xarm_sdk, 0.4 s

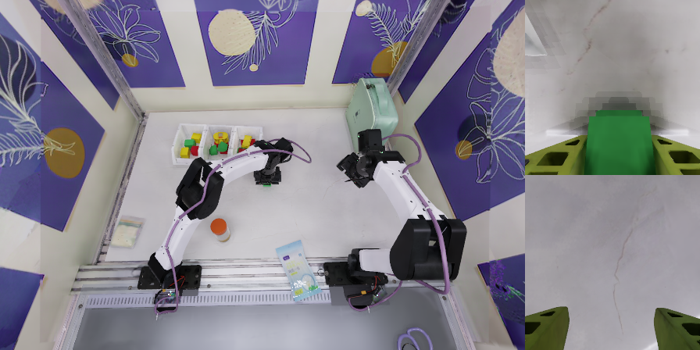R 317 -314 124, 41 -1 -91, -66 -69 -29, 50. L 348 -24 19, 16 1 -99, -1 -100 -1, 31. Camera -112 -8 853, 51 0 -86, -2 -100 -1
right.set_servo_cartesian([316.7, -314.2, 124.2, -162.1, -16.8, -49.0])
right.set_gripper_position(456)
left.set_servo_cartesian([347.7, -23.7, 18.9, -179.6, -9.4, -0.4])
left.set_gripper_position(285)

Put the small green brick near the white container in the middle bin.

right.set_servo_cartesian([316.7, -314.3, 124.2, -162.1, -16.8, -49.1])
right.set_gripper_position(461)
left.set_servo_cartesian([345.0, -21.8, 44.6, -179.5, -8.8, -0.5])
left.set_gripper_position(210)
